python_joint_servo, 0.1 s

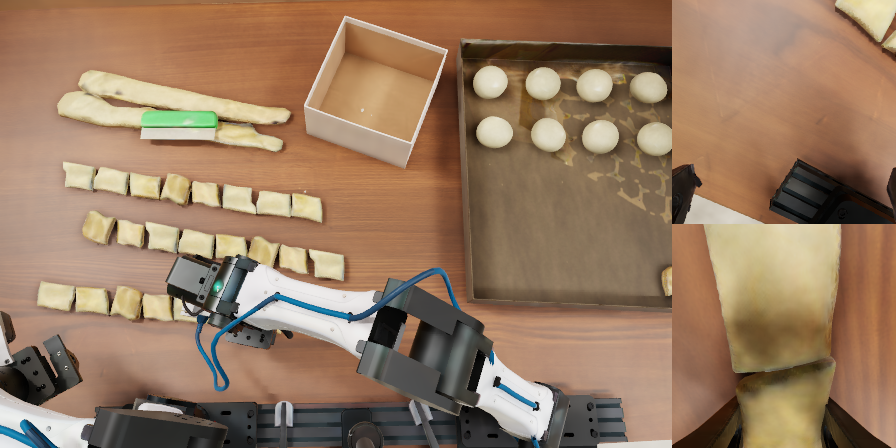R joints 69 130 96 -56 1 -9, 161 144 15, 0 -1 -100, 97 -22 0, 37. L joints 77 66 49 -66 8 46, 67 433 128, 17 8 -98, 50 -87 1, 94. Camera 38 27 919, 29 0 -96, -2 -100 -1
right.servo_j([1.196, 2.261, 1.676, -0.984, 0.012, -0.165])
right.gripper.move(0.037)
left.servo_j([1.340, 1.150, 0.857, -1.148, 0.138, 0.809])
left.gripper.move(0.094)

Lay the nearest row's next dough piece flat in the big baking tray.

right.servo_j([1.193, 2.203, 1.678, -1.021, 0.010, -0.164])
right.gripper.move(0.036)
